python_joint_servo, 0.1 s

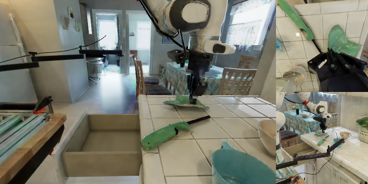R joints 34 39 -17 -98 15 135 13, 635 217 61, -1 -1 -100, 5 100 -1, 9. Camera 424 -229 263, 2 93 -36, 100 -1 1
arm.servo_j([0.590, 0.683, -0.293, -1.703, 0.268, 2.352, 0.220])
arm.gripper.move(0.009)

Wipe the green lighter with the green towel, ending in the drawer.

arm.servo_j([0.767, 0.439, -0.373, -2.135, 0.289, 2.534, 0.586])
arm.gripper.move(0.000)
